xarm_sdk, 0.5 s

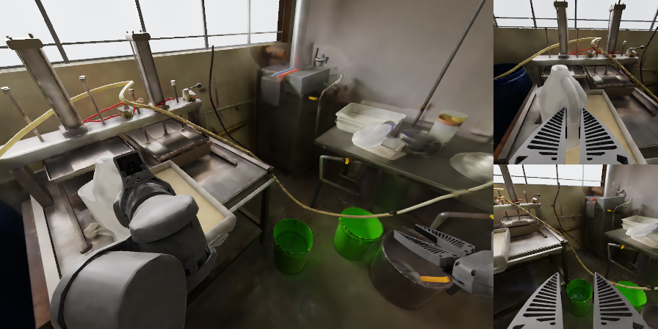R 360 -396 268, 87 23 -43, 26 -97 0, 59. L 416 297 379, 70 58 -42, 64 -77 0, 23. Base. Camera 53 25 712, 81 0 -59, 0 -100 0
right.set_servo_cartesian([360.2, -395.8, 268.4, 179.6, -64.8, 15.4])
right.set_gripper_position(415)
left.set_servo_cartesian([416.0, 297.3, 378.7, 179.9, -65.2, 39.9])
left.set_gripper_position(163)
base.move(0.0, 0.0, 0.0)

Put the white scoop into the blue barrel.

right.set_servo_cartesian([360.3, -395.8, 268.2, 179.5, -64.8, 15.4])
right.set_gripper_position(427)
left.set_servo_cartesian([416.0, 297.2, 378.8, 179.8, -65.2, 39.9])
left.set_gripper_position(0)
base.move(16.6, 17.9, 1.7)
